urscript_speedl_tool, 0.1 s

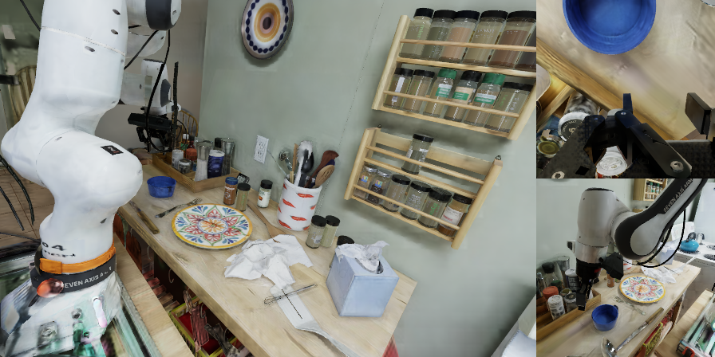R -387 371 1018, -3 98 20, -100 -2 -4, 55. Camera 521, 7 37 93, 98 -18 0

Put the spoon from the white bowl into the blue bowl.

speedl(in_tool([-0.055, 0.129, 0.036, 0.03, 0.12, 0.35]), a=5)
rq_move(95)
